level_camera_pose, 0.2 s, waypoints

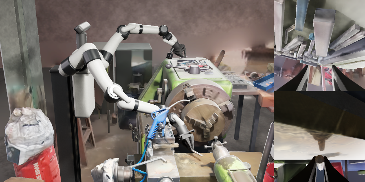R 287 854 1445, 41 75 -52, 83 -7 56, 10. L 338 545 2228, 57 79 25, -53 12 84, 30. Camera 610, 0 34 94, 100 0 0
R572714611541575448583493556010 L584636807557579525447512584030

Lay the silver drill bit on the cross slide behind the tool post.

R572715611541575448583494556000 L586639808557579525447512584032
